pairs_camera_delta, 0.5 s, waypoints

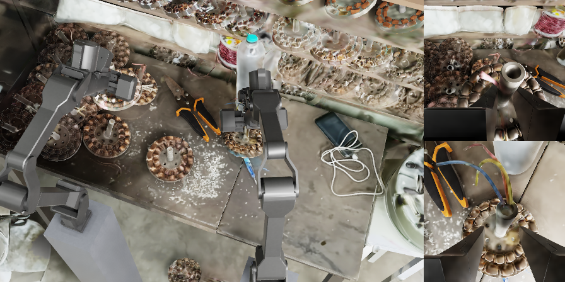R 105 -44 1438, -13 18 98, 99 -3 14, 39. L -262 -172 1324, 26 -25 93, 93 32 -17, 13. Camera 1313, 0 -52 -86

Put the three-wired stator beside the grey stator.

R: position x=-3 y=+4 z=+20 rotation rx=+0.0 ry=-0.1 rz=-0.2 grip=-39 | L: position x=+0 y=+0 z=+0 rotation rx=+0.0 ry=-0.1 rz=+0.0 grip=-13
